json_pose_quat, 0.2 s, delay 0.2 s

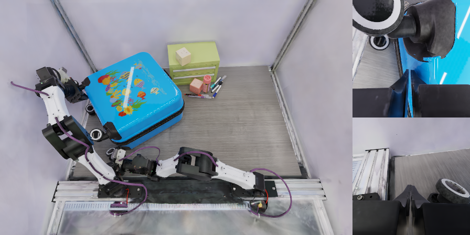R 101 367 66, 15 99 5, 99 -14 -6, 0. L 408 485 194, 62 -8 -78, 39 -83 39, 0. Camera -154 9 951, 50 3 -87, 0 -100 -4
{"right": {"position": [0.101, 0.367, 0.066], "rotation": [0.492, -0.535, -0.432, -0.534], "gripper": 0.000}, "left": {"position": [0.408, 0.485, 0.194], "rotation": [0.129, 0.907, 0.261, 0.305], "gripper": 0.000}}

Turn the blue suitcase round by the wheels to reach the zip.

{"right": {"position": [0.140, 0.324, 0.026], "rotation": [0.394, -0.605, -0.423, -0.548]}, "left": {"position": [0.380, 0.506, 0.209], "rotation": [0.095, 0.912, 0.287, 0.278]}}
